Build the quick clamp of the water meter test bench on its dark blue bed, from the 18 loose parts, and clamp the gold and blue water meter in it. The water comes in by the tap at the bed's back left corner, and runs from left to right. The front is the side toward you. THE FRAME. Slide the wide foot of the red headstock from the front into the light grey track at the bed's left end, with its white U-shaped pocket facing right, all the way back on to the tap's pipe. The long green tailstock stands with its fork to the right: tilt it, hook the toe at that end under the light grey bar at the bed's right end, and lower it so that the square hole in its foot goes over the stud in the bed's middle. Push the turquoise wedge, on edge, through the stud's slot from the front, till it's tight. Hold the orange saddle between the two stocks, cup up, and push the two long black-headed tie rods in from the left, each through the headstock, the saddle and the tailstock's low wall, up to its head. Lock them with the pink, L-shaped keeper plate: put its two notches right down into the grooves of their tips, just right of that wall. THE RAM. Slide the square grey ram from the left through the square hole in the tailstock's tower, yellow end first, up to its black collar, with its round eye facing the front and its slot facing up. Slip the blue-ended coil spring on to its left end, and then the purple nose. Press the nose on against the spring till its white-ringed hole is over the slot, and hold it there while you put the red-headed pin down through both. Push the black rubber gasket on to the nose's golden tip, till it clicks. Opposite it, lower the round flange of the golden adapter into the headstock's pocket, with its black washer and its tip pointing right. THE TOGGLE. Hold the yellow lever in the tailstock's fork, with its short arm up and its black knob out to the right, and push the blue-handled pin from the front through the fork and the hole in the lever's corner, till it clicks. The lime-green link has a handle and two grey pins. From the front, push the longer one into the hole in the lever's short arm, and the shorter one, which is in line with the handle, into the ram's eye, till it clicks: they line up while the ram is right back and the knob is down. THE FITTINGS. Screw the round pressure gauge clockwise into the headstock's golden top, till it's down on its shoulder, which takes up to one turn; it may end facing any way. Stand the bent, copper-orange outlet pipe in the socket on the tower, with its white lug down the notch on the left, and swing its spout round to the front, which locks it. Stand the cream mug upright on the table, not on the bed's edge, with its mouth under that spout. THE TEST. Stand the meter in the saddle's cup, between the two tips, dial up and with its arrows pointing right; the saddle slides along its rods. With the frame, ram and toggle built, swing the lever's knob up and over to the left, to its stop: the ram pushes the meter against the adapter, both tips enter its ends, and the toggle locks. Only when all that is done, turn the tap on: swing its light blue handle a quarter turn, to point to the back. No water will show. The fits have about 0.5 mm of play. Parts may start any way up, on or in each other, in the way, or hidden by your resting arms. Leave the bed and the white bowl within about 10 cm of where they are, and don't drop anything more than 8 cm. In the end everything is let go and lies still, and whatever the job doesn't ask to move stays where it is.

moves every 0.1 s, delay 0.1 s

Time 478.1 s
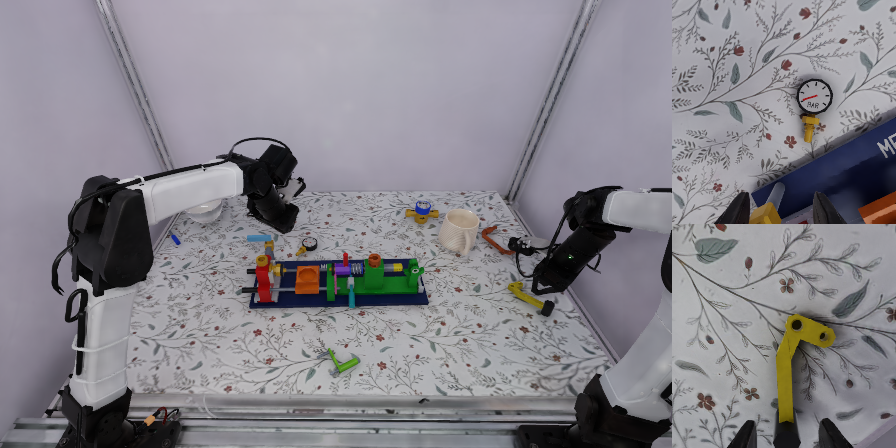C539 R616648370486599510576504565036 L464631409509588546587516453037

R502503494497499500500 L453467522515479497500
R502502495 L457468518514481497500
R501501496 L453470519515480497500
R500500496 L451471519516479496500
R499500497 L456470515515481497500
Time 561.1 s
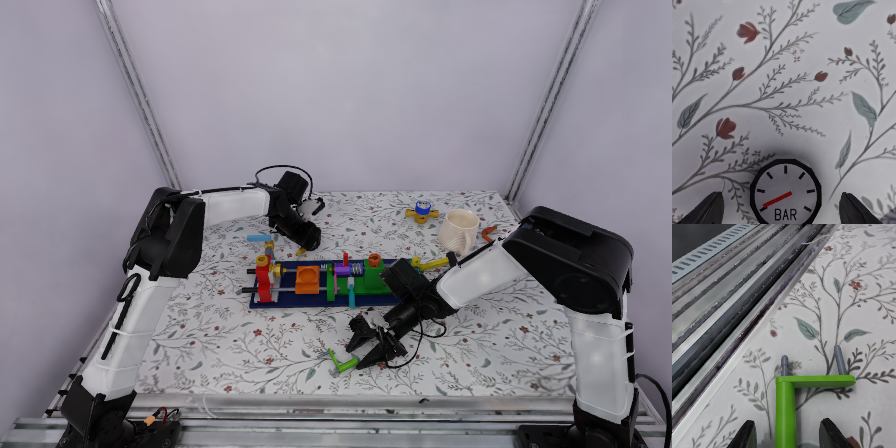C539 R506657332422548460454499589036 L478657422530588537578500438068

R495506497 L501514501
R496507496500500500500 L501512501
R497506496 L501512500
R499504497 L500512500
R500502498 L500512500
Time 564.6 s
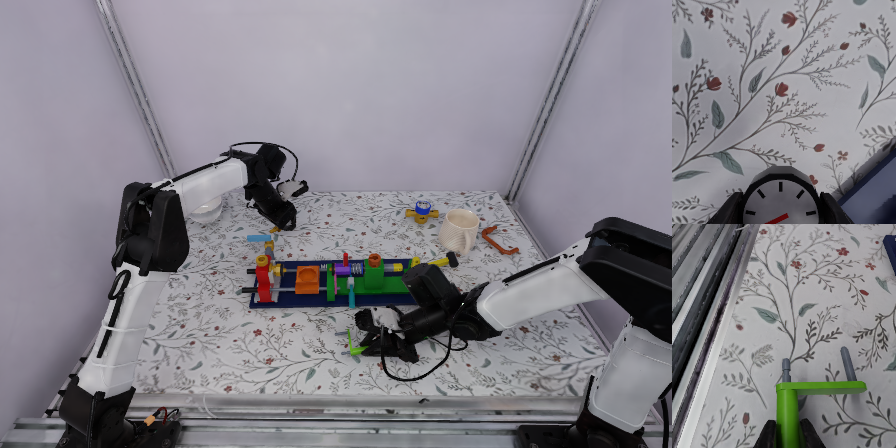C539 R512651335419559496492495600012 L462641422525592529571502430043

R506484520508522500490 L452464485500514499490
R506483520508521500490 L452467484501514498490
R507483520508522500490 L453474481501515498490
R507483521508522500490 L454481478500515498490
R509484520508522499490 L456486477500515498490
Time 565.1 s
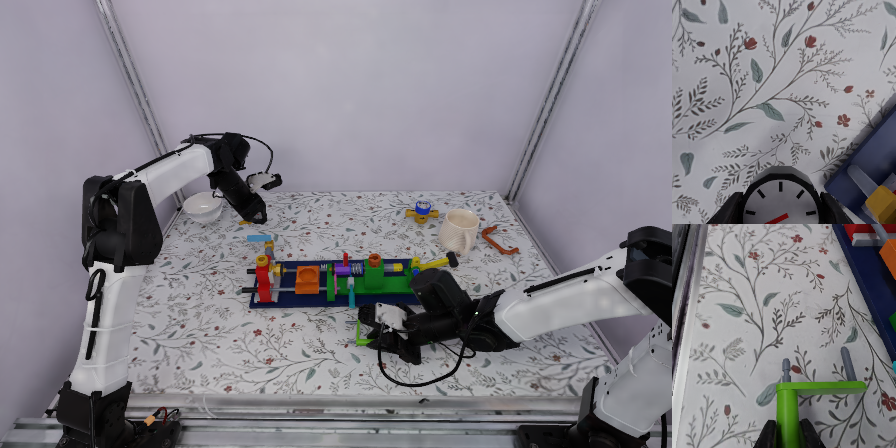C539 R515649338423562517513489598012 L444634420527593525563502422043

R510486519508522499490 L457490475501515497490
R511487519508522498490 L458492473502515497490
R513489518507522498490 L459493473503516496490
R513489518507522498490 L463495475505515495490
R514489518507523498490 L465498475506515494490
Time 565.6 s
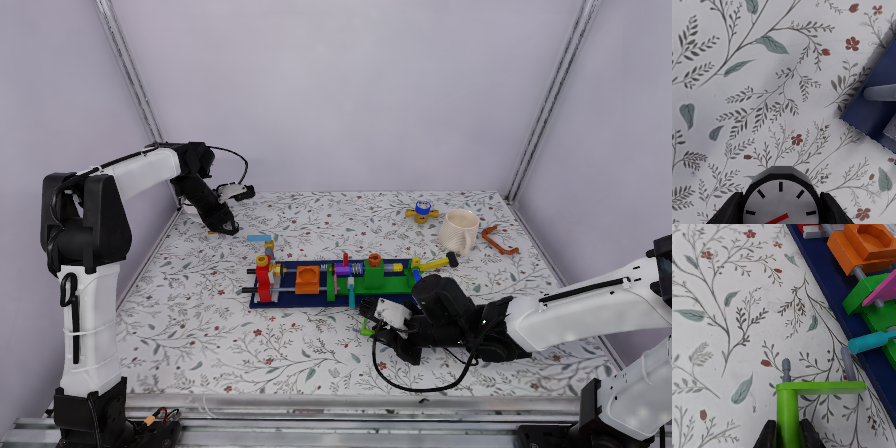C539 R518647341431563537533481593012 L426637412530594518553499415043

R515489518508523498490 L467502473505515494490
R512490516507518499490 L479496481505512494490
R512488517507518499490 L481499481506512494490
R512487518507519500490 L482503478507512493490
R512485517508520499490 L478509471506512493490
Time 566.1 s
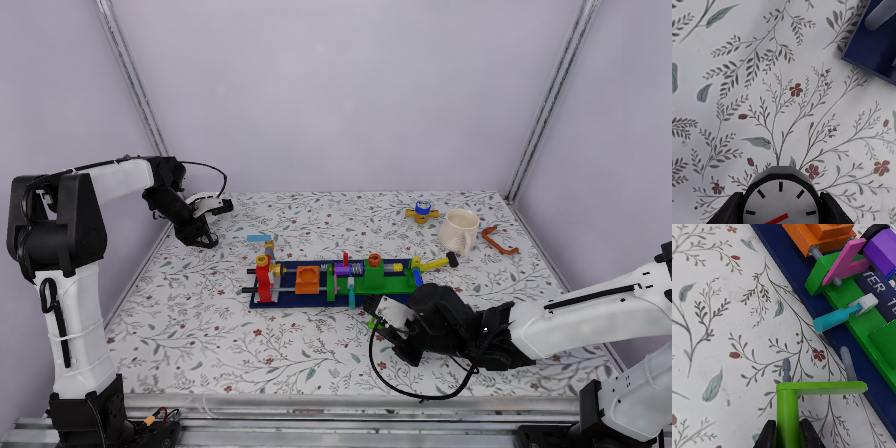C539 R522647344443564552548475584012 L414642405534593515542499409043

R508484516507517501490 L481503478506509494490
R508481518508518501490 L482504481507509494490
R507479520509520501490 L485507480508510494490
R506477520510521501490 L486511476507510494490
R508477521511524501490 L485514477506507494490
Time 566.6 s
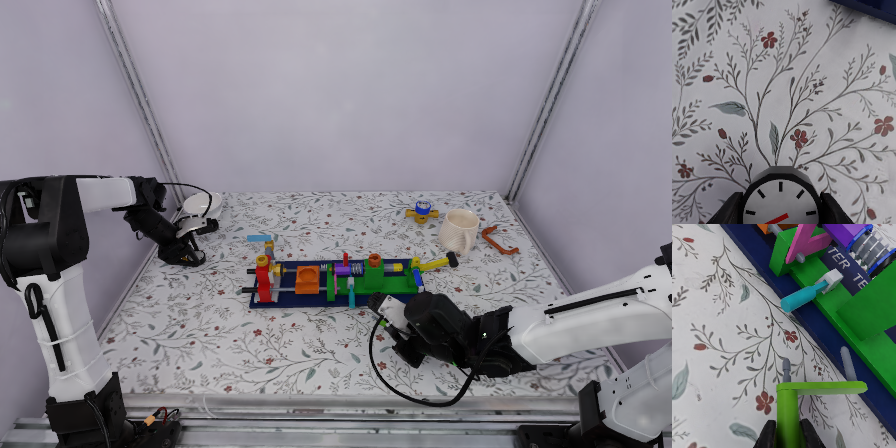C539 R526647346456564563560469573012 L406651396538591513534499406044

R512480523512527499490 L487514480506506494490
R516483525512530497490 L493511484505505494490
R518485525512532496490 L497509487504504494490
R519485524512531496490 L501504492504503494490
R519486522512530497490 L503504493503502495490
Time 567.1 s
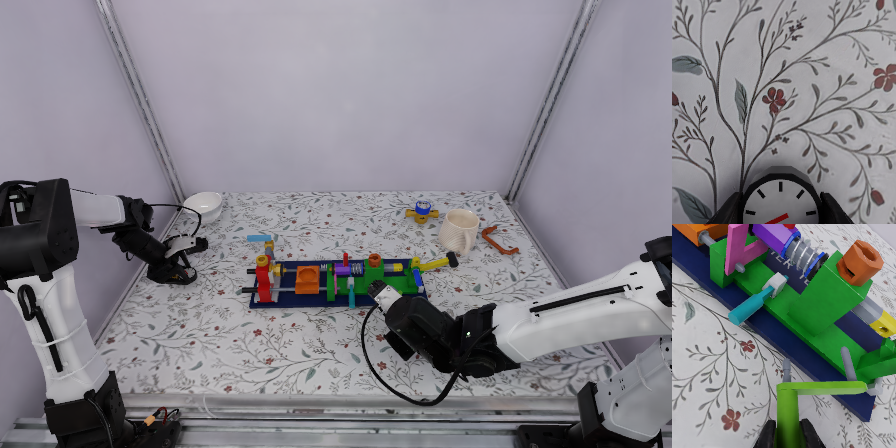C539 R528643351477558578576461552012 L400659391541590514530501405044

R520487520512527496490 L504505492501501495490
R519487519511525496490 L504506490499501494490
R518488518511523496490 L504504490498500494490
R516488517510521497490 L504503489498500494490
R515489516510520497490 L504503488497500494490
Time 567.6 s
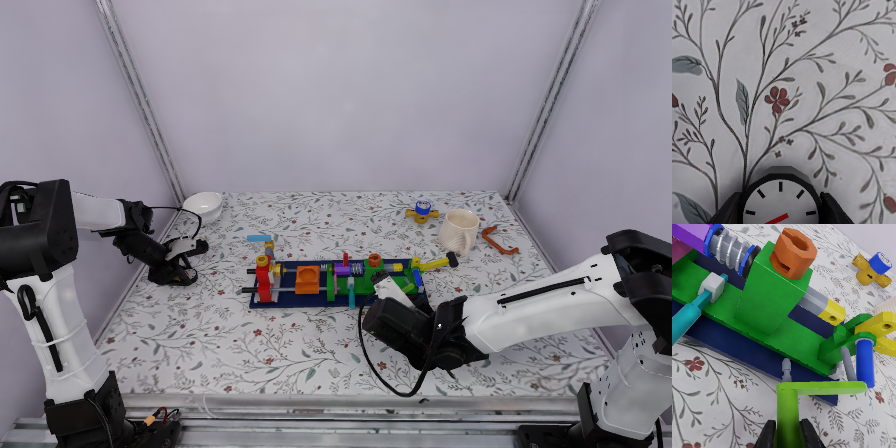C539 R533642356500553585585455528012 L400660392541590516529504404044

R515490515509518496490 L504503488497500494490
R512490515509516496490 L504503488497500494490
R511490516509515496490 L504503488497500494490
R511490515508512497490 L504502489497500495490
R510490516508510497490 L503501493498501496490
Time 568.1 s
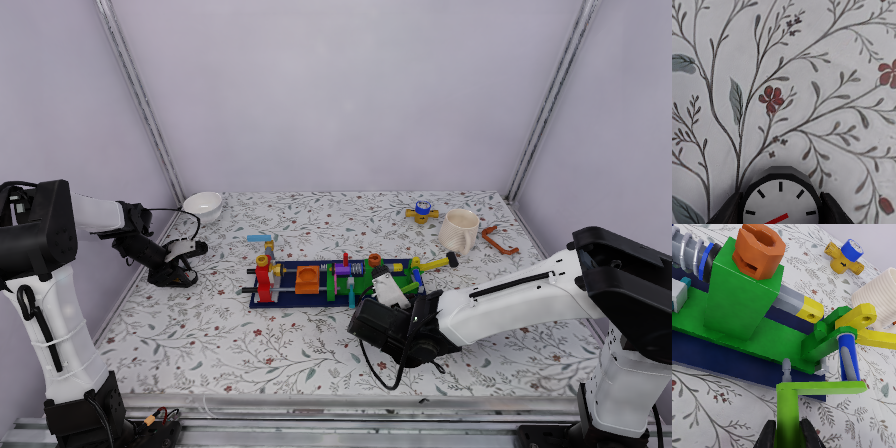C539 R534643359514550586587452513012 L401661390543589516529503404044

R509491515507509497490 L503501495
R507492517507508497490 L502501496
R505492515507507497490 L501501497
R506491512507505497490 L500501497
R505489510507504497490
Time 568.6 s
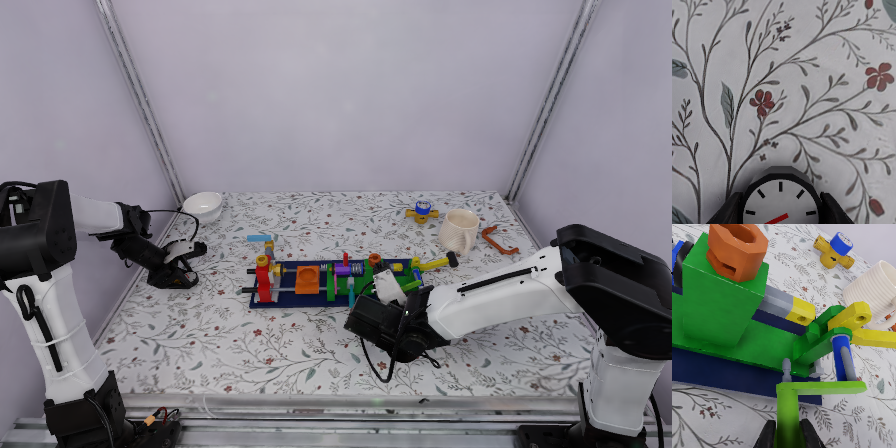C539 R535644361519549585587452508012 L401661389546588515528501404044

R505489510507504497490
R505489510507504497490
R505489510506504497490
R504489509506504497490
R504490509506503498490
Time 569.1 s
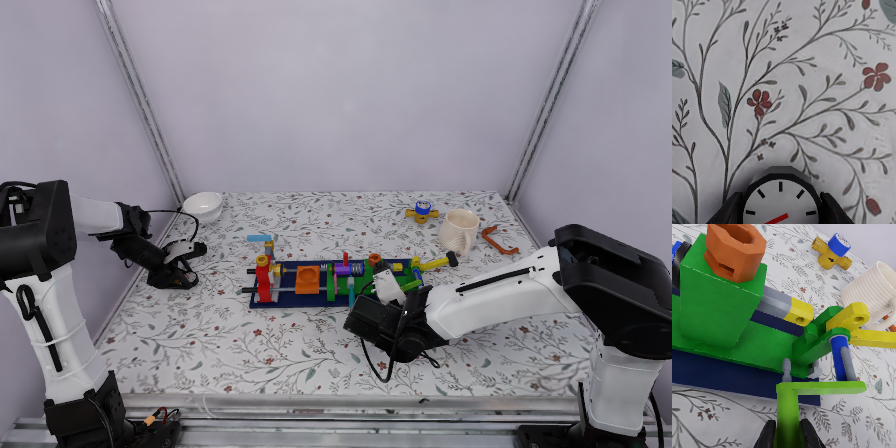C539 R535643362520548585587451507012 L401661389546588514528501404044

R504490508506503498490
R504490508506503499490
R504490508506503499490
R504490508506503499490
R504490508506503499490
R504490508506502498490
R504490508506502498490
R504490508505502498490
R504490508505502498490
R504490508506502498490 L501500498499500500518
R504490508506502498490 L502500495498500499518
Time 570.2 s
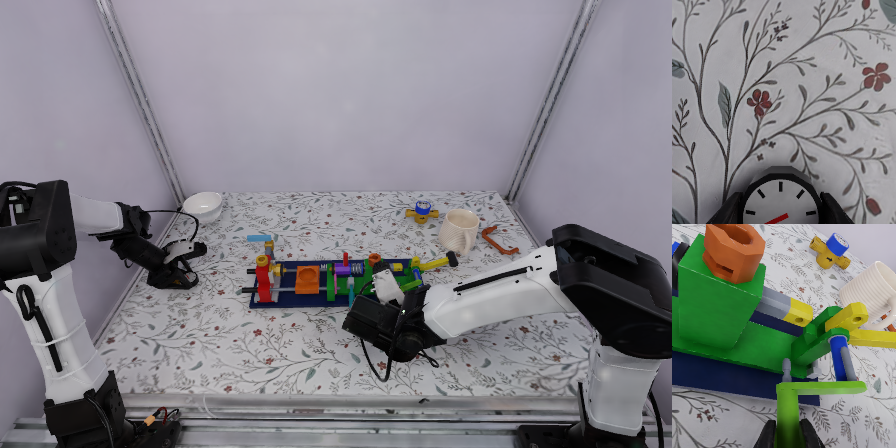C539 R535643362521548585587451506012 L401661389546588514528501404044

R502494502503501499490 L498495495497499501517
R500498496501500500490 L495489498497497502500
R501495496502500501490 L496485498496498509500
R502492496504501501490 L497482498494498516500
R502490496504501501490 L498479501494499523500
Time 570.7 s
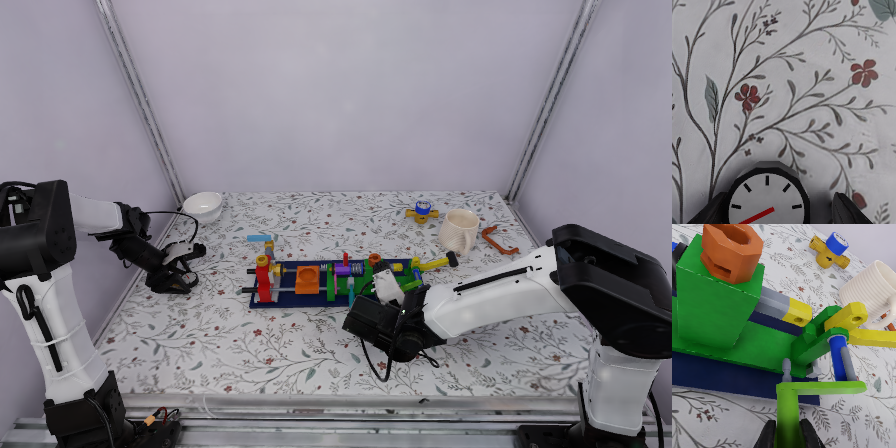C539 R536643362521548585587451506012 L401661387545589510529496405060

R503489496505501501490 L500475503495499527500
R503490497504501501490 L501472505496500528500
R502490497504500501490 L498469506498499528500
R502490497503500500490 L497468510500498527500
R501491496 L498468512502498525500
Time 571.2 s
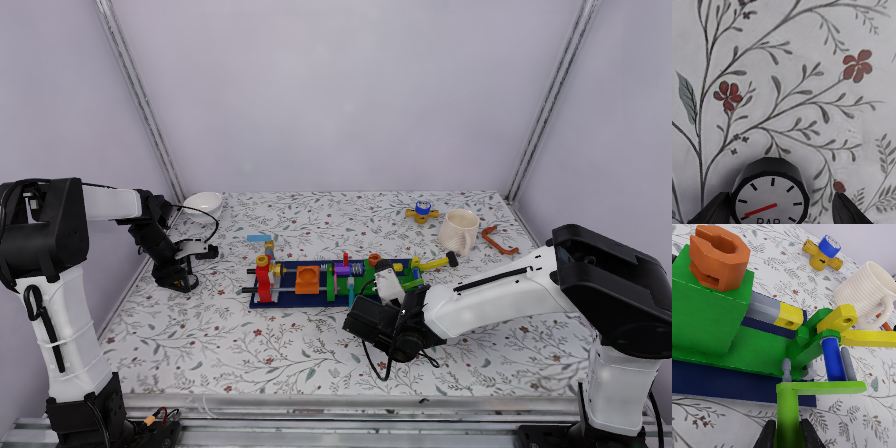C539 R536642362523546586588452502012 L402658385519598498528492404060

R502491496 L498471512504498520500
R501491496 L498476511504476513500
R500492496 L497481509504455508500
R499493496 L497482509504436506500
R499494497 L499482511505427505500
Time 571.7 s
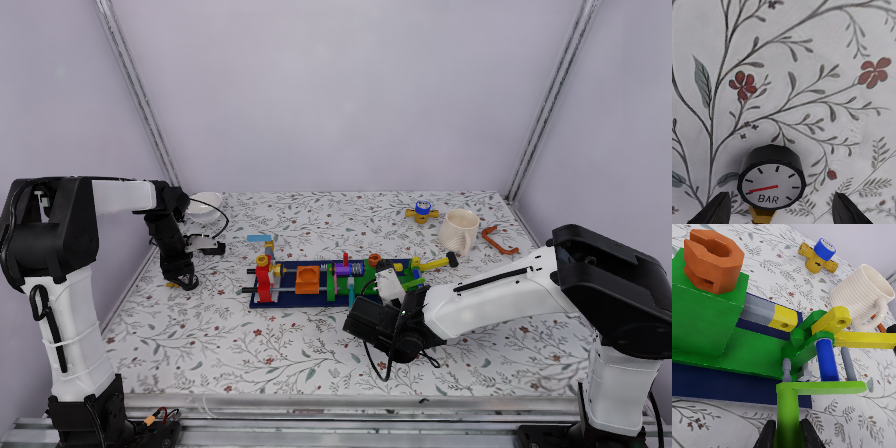C539 R537642362523544587587451501012 L403655386503600495547494412060

R500495498 L500482512506423504500
R501497499 L501483513507421504500
L501483513507420504500
R501503499 L501483513507419504500
R501503500 L502483513507419504500
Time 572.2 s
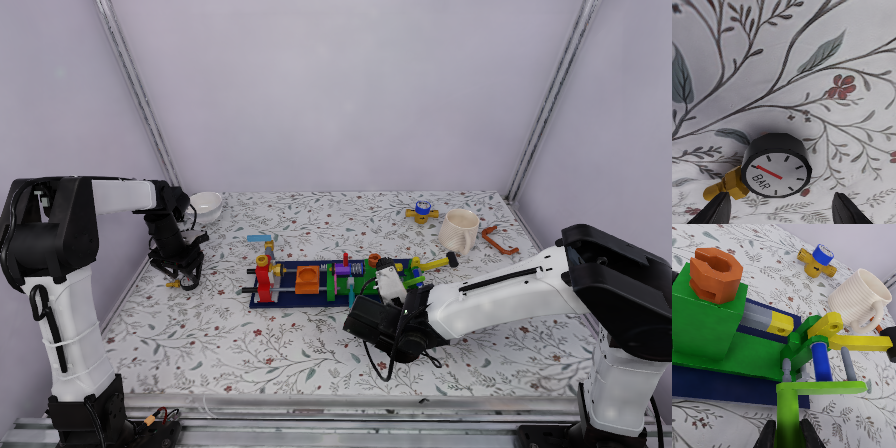C539 R536639361522544587588453501012 L402655385502600494598497481060

R501503500 L502483514507419504500
R501503500 L502483514507419504500
R501503500 L502483514507419504500
R501503500 L502484514507419504500
R501502500 L502484513507419504500
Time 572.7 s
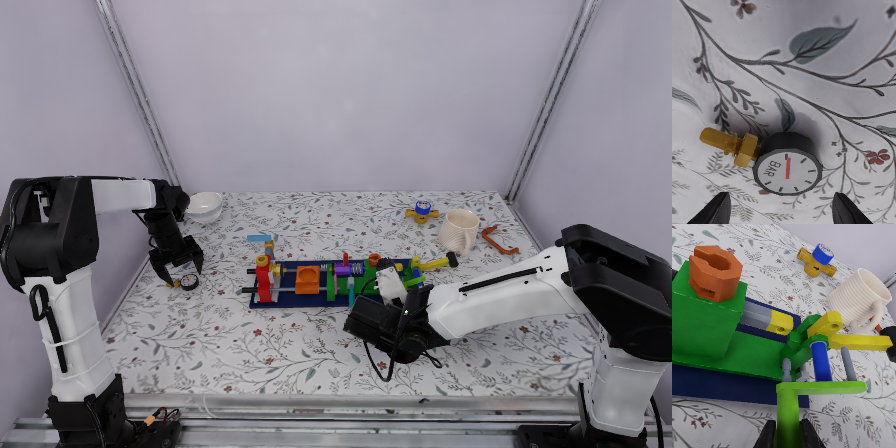C539 R537640361522544587588453501012 L402654385502600494574503567060

R501502500 L501484515511440511500
L500484517515461519500
L501484516516480526500
L502484515517490529500
L500481513517494531500
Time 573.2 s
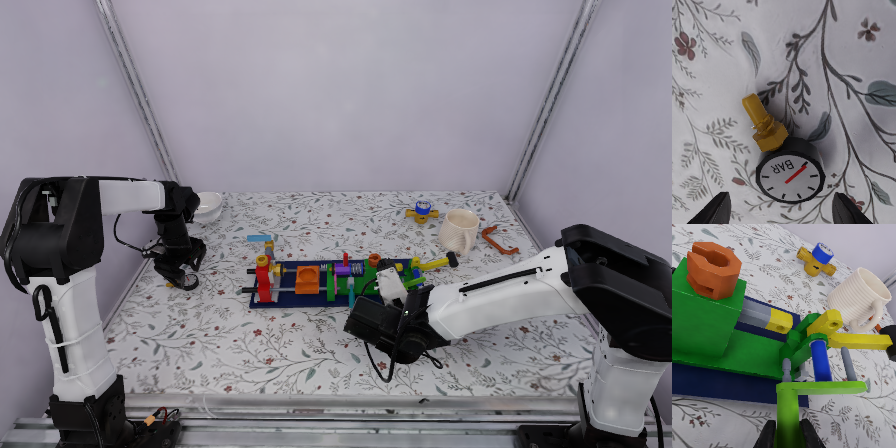C539 R537640361523544587588452501012 L404655385489599496526507596060

L496478514518496531500
L496477514518498529500
L498478513517499527500
L498479514515500522500
L498480515514499516500
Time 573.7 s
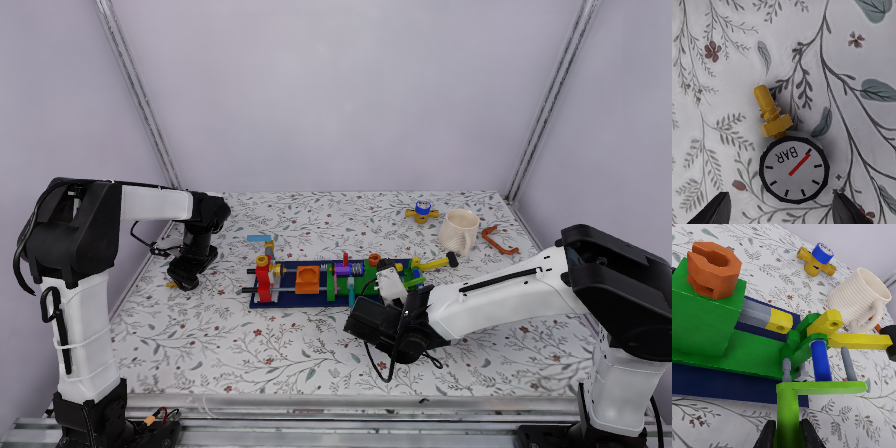C539 R537640361523544587588452501012 L405655384460592503524508597060

L496482514512499511500
L496485512510499508500
L497486512509499506500
L498486511508500505500
L499488510508500504500
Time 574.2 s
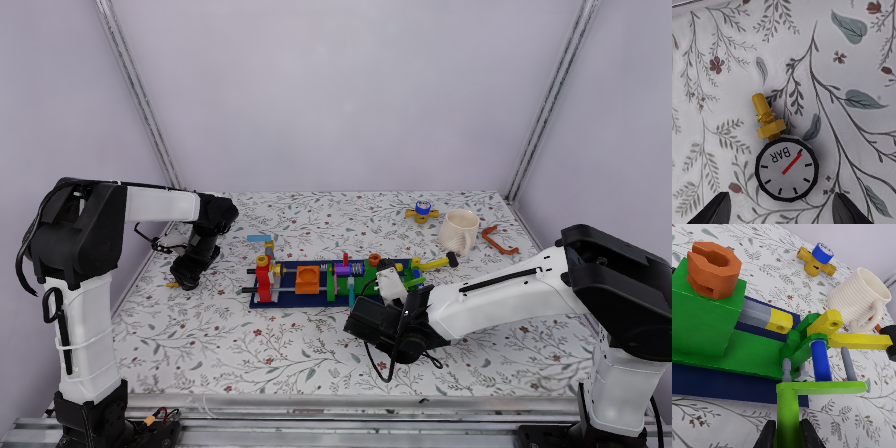C539 R537640361523544587588452501012 L405653386452587507523505597060

L500489508506500503500
L501490506505500501500
L502492504503501500500
L501493503
L501496502
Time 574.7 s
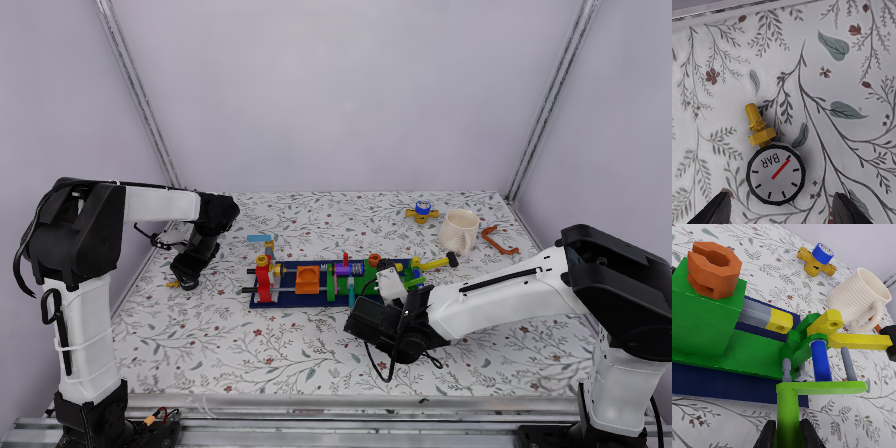C539 R537640361523544587588452501012 L404651388449585512523500597060

hold
hold
hold
R499500505 L500508501500504500500
R498500509500499501490 L498514502500509500500
R498501511 L497519500499510501500
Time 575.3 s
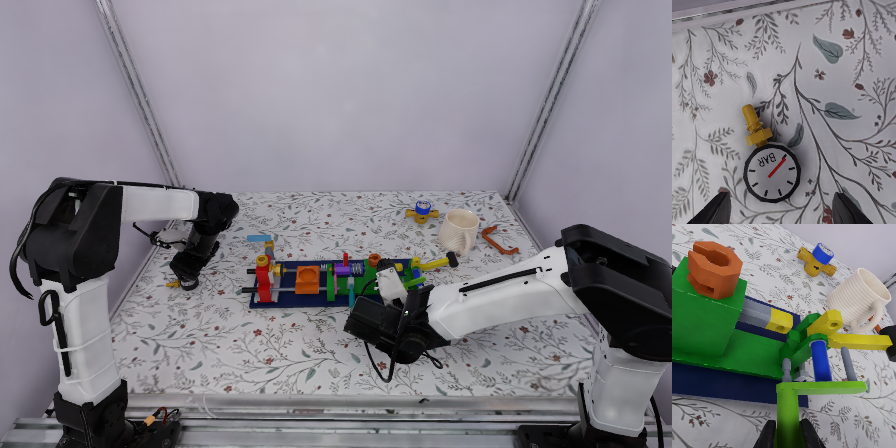C539 R537640361522544587587451502012 L404651388449585514524499597060

R498501510 L495521496498510501500
R499501509 L497517498499508501500
R497500506 L497512499500506500500
R498501505 L496509500500504500500
R499500505 L495509501
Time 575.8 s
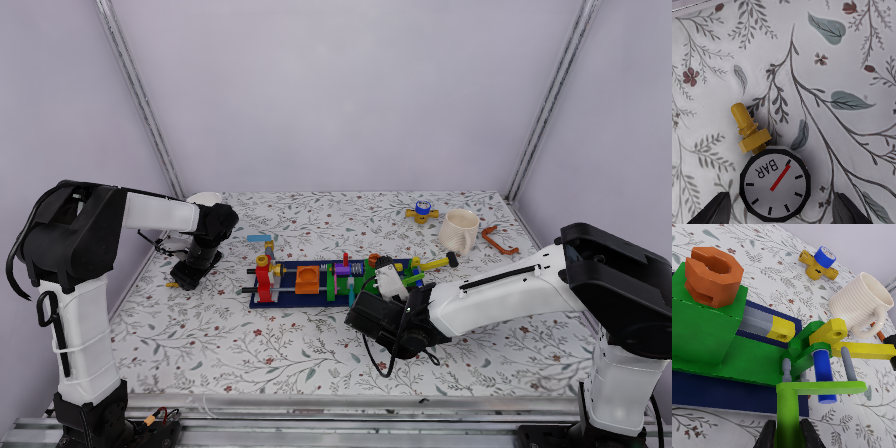C539 R537640363522543587587451503012 L404657387450585517533500594060

R499501505 L494509500
R499501504 L493511498
R499500504 L491513495497499501500
R499500503 L490514494497499501500
R499501503 L490512494496499501500
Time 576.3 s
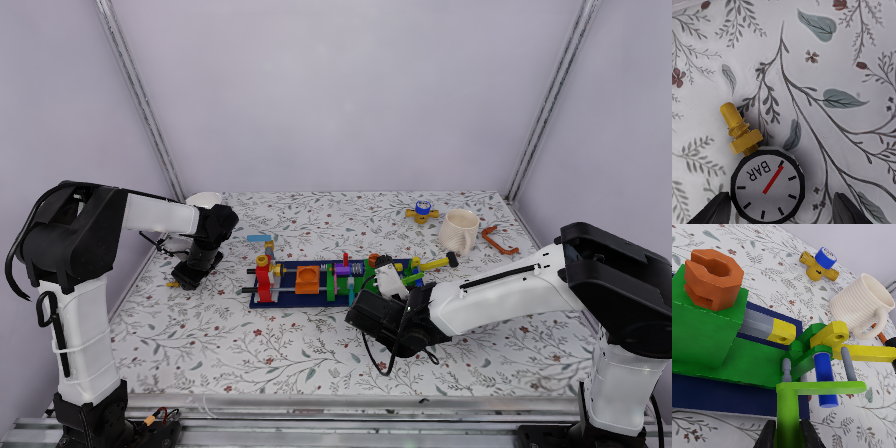C539 R537640364522543588587451503012 L404658388451585519535499594060

R499500503 L491512494496499501500
L491512493496499501500
L492512493496499501500
L492512493496499501500
L493511494496499501500
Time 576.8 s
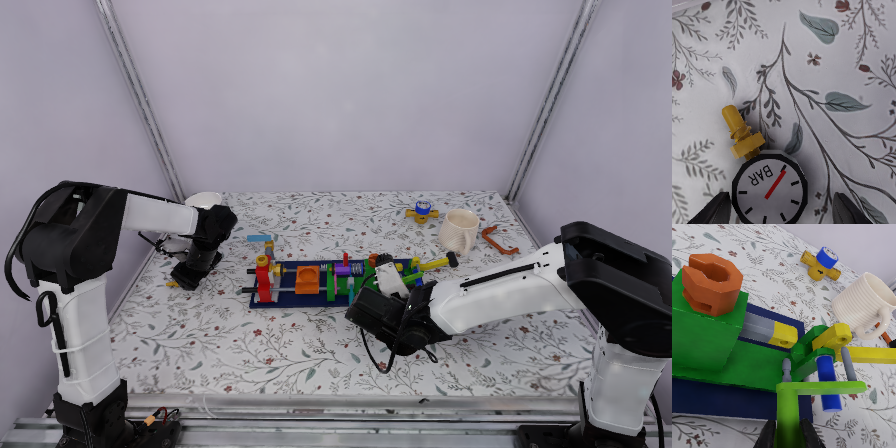C539 R536640365521544587588453503012 L403658388451585519535499594060

L496509496497500501500
L498507497
L500503498
hold
hold
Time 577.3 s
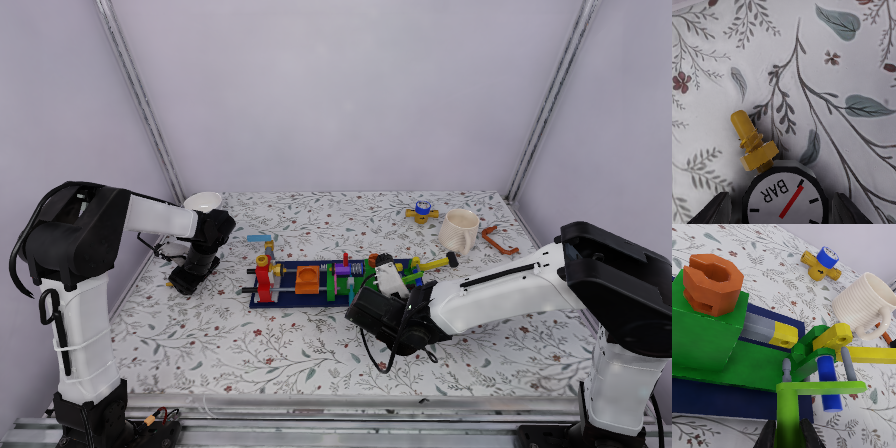C539 R536640365521544587588453503012 L402661386450585516534502594060

L500500500500500500460
L501500500500500500460
L501500500500500500460
L500500500500500500460
L501500500500500500460
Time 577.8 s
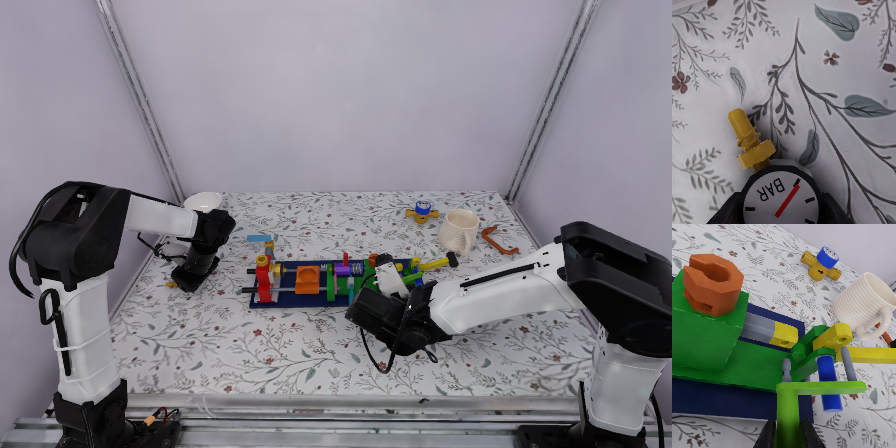C539 R536640365521544587588453503012 L402661387450585516534502594043

L501500500500500500460
R501500501 L500500500
R501500502
R500500503501501501490
R499499504
R498499503
R498499503
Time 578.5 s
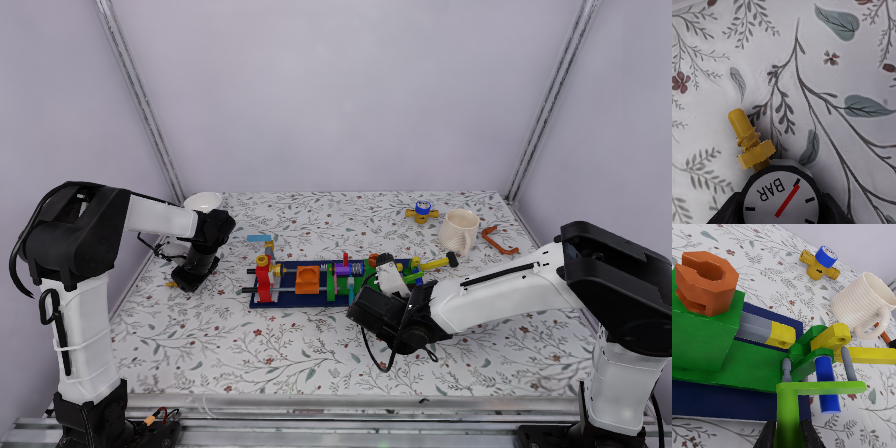C539 R537641365522544587588453502012 L402661387450585516534502594043

R498500502
R498500502
R498500502
R498500501
hold
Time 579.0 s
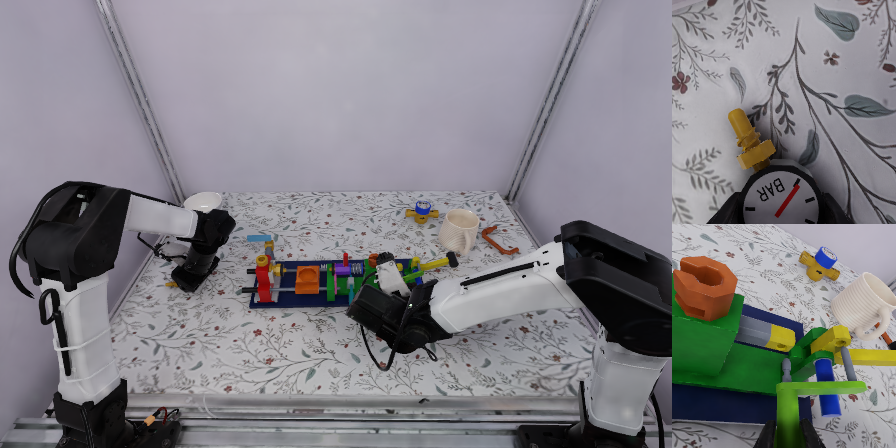C539 R537640366521544587588453502012 L402661387450585516534502594043

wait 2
R499500501
hold
R499500502
R499501502
R500501503
R499501503
R500501504
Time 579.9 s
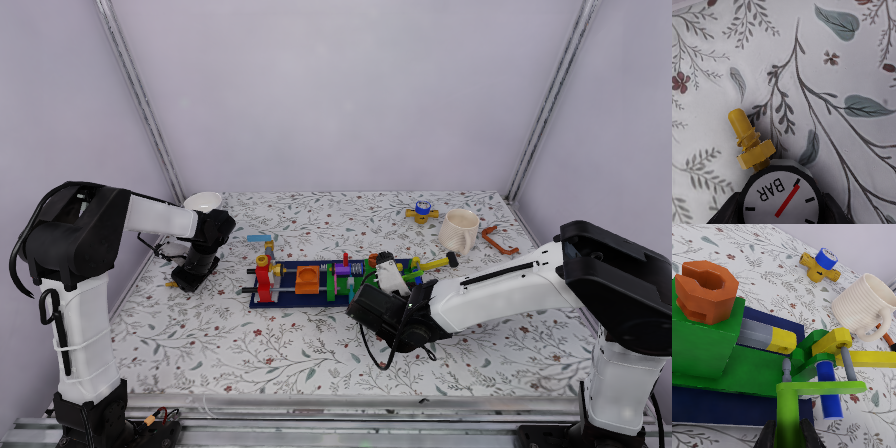C539 R537640366521543588589454502012 L402661387450585516534502594043

R499501503
R499501503
R500501503
R500501502
hold
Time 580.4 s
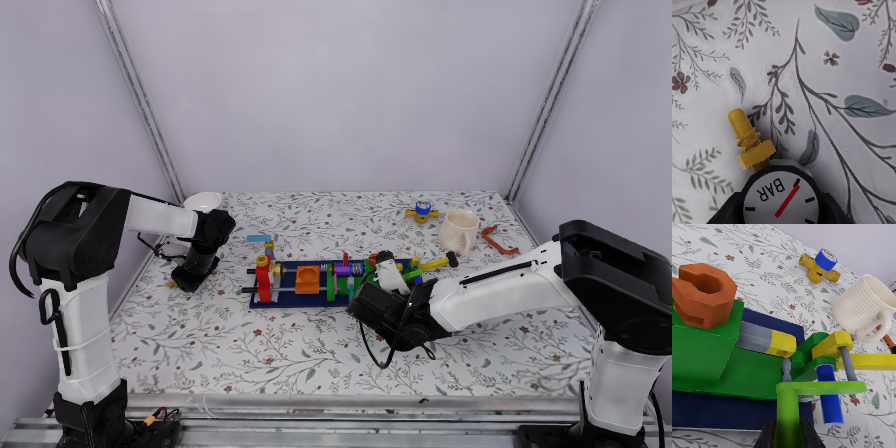C539 R537640367521543588589454501012 L402661387450585516534502594043

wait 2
R499502501
R499502501
R499502502
R498501502
R499500502
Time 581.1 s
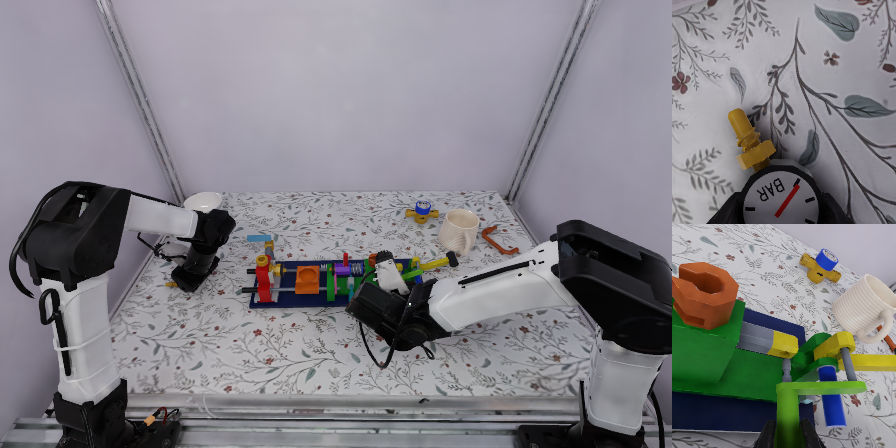C539 R536641368521543588589453501012 L402661387450585516534502594043

R499500502
R499500503
R500500503
R500500503
hold
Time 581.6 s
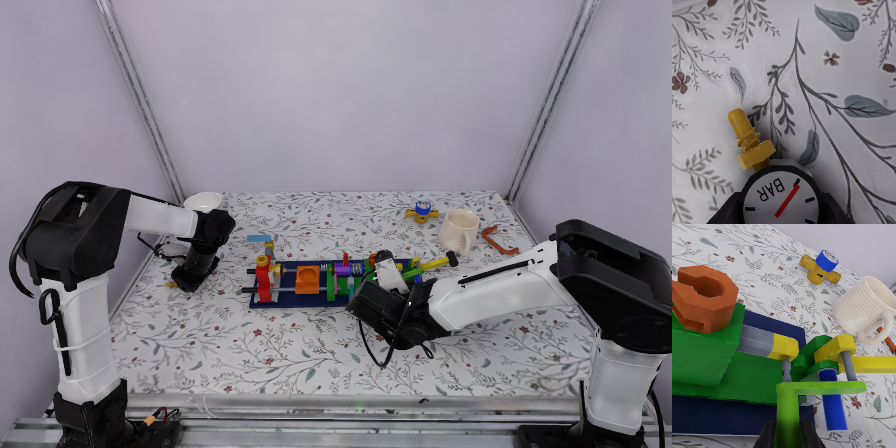C539 R536641368521543588589454501012 L402661387450585516534502594043

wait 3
R499501501
R499501501
R499501502
R498501503
R499500504
R499500504
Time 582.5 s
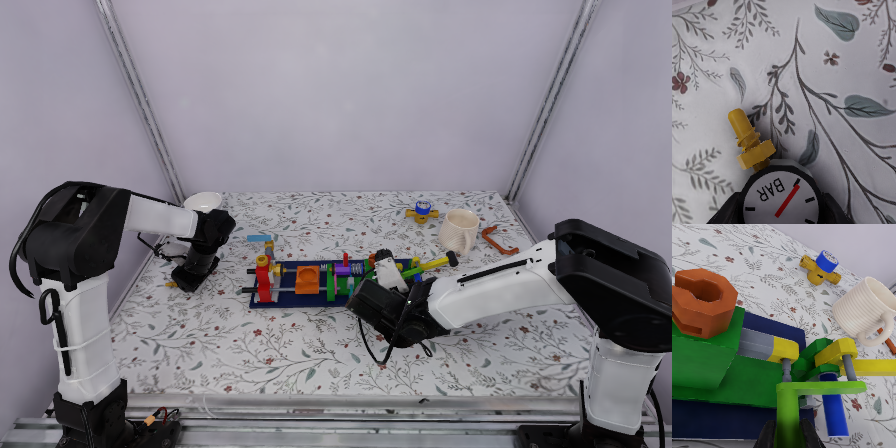C539 R536641369521543588588453501012 L402661387450585516534502594043

R499500504
R500500505
R500500504
R500500504
R500500503
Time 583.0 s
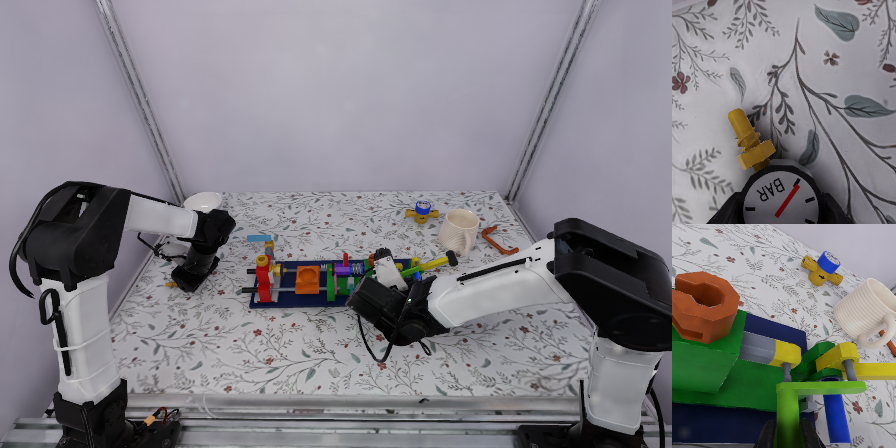C539 R536641370521543588588453502012 L402661387450585516534502594043

R500500502
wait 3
R499499502500500502490
R499498503501500503490
R499498505
R499498507
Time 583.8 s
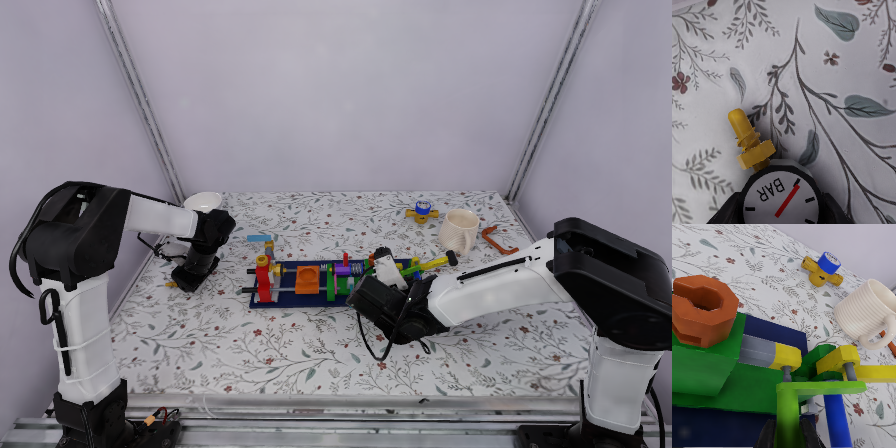C539 R536641371521543588588453502012 L402661387450585516534502594043

R499498508
R499498509
R499498509
R499498508501501503490
R499497507502501503490
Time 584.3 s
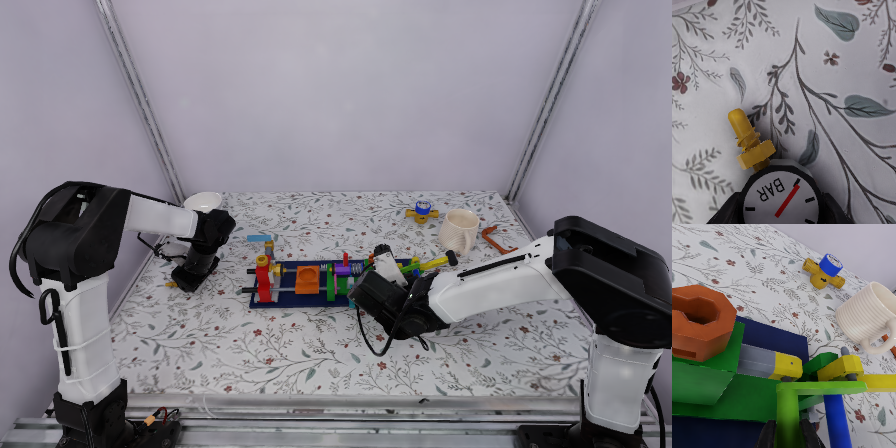C539 R536641373520544588588453503012 L402661387450585516534502594043

R500496507502502503490
R500496506502502503490
R500496505502502503490
R500496504502501503490
R500496504502501503490
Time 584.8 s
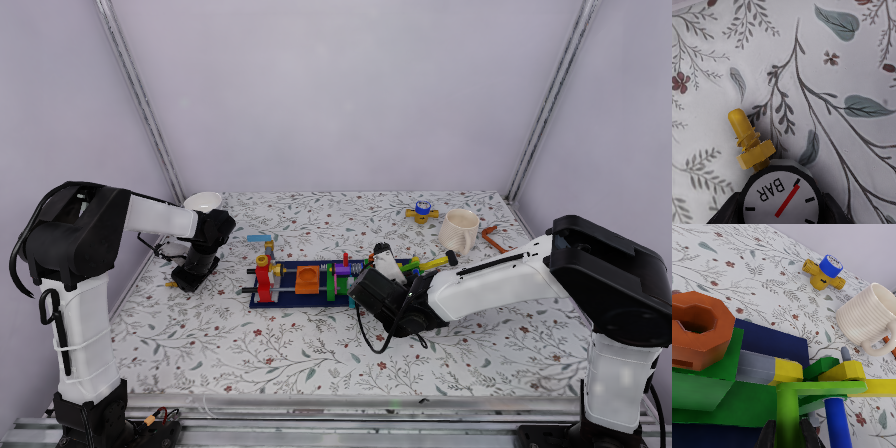C539 R536641374521544588588453503012 L402661387450585516534502594043

R500496504502501503490
R500496503502501503490
R499497503502501503490
R500497503502501503490
R500497503502501503490
R500497503502501503490
R499497503502501503490
R499497503502501503490
R499497503502501503490
R499498501501500501490 L505486500500501496490
R499499498500499499490 L510473499499502492490
R499499498500499499518 L510474499499502492490
R500499499500499499518 L507477498500501493490
R500499499500499499516 L504483496500501496490
R498501495499498498500 L502488495500500497490
R495502490499497497500 L501489496
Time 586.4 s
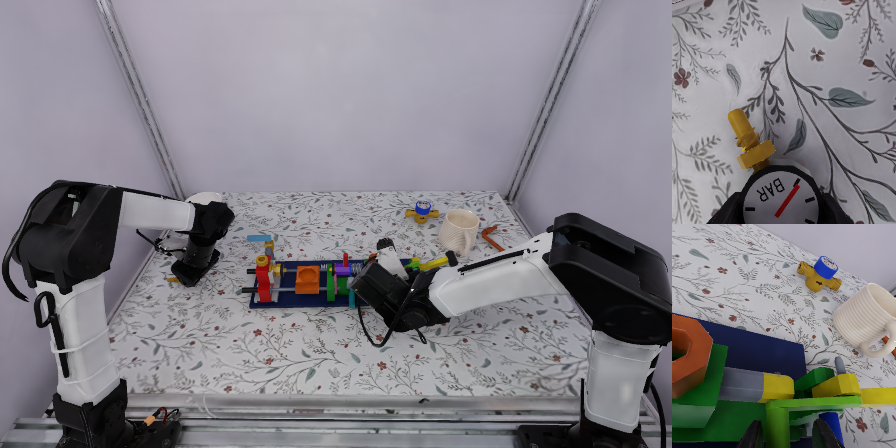C539 R537640376522543588590456500028 L404657387454587516536501593043

R495502489498496496500 L502489498
R497499483498498496500 L511479495499502490490
R498496476498499496500 L520471491497504482490
R498492471499499496500 L528465491497506476490
R498484470 L532463491497506472490
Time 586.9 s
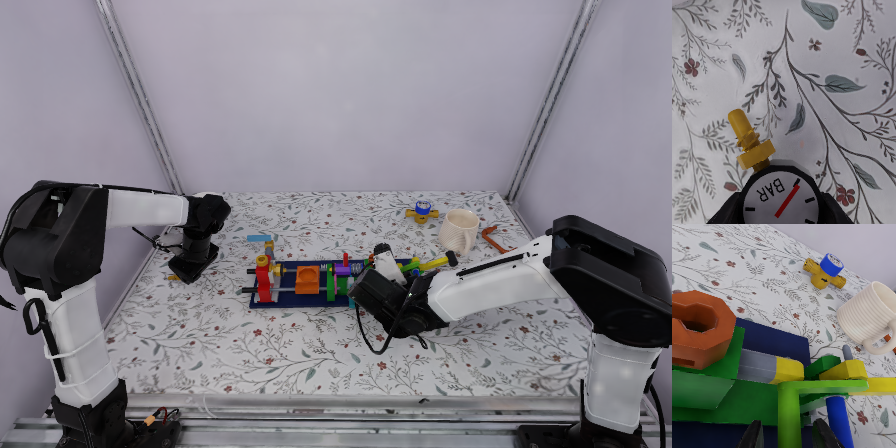C539 R536641372520544587588453503028 L407651386463592516537498593043

R498480472500500498500 L535468491496507471490
R497477475499500498500 L537472491495507470490
R504467487497500501500 L538475491496507470490
R510458497496500503500 L538475492496507470490
R521456510492498505500 L536476494498507472490
